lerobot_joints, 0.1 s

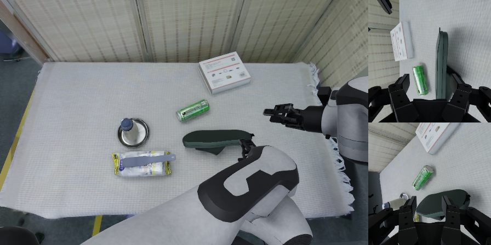R joints -14 -6 -10 -140 57 123 -88, 492 -319 249, 37 62 -69, -17 -68 -71, 42. L joints -43 12 -19 -126 72 132 -77, 381 -222 203, 72 5 -69, -69 -9 -72, 65. Camera 213 -28 869, 37 0 -93, 1 -100 1
{"right_j1.pos": -14.0, "right_j2.pos": -6.2, "right_j3.pos": -10.5, "right_j4.pos": -139.7, "right_j5.pos": 57.4, "right_j6.pos": 123.0, "right_j7.pos": -87.9, "right_grip.pos": 50, "left_j1.pos": -43.3, "left_j2.pos": 12.0, "left_j3.pos": -18.8, "left_j4.pos": -125.5, "left_j5.pos": 71.8, "left_j6.pos": 132.1, "left_j7.pos": -76.6, "left_grip.pos": 77}

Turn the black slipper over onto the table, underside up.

{"right_j1.pos": -14.0, "right_j2.pos": -6.2, "right_j3.pos": -10.5, "right_j4.pos": -139.7, "right_j5.pos": 57.3, "right_j6.pos": 123.0, "right_j7.pos": -87.9, "right_grip.pos": 50, "left_j1.pos": -43.7, "left_j2.pos": 11.7, "left_j3.pos": -18.5, "left_j4.pos": -125.6, "left_j5.pos": 71.8, "left_j6.pos": 132.1, "left_j7.pos": -77.0, "left_grip.pos": 76}
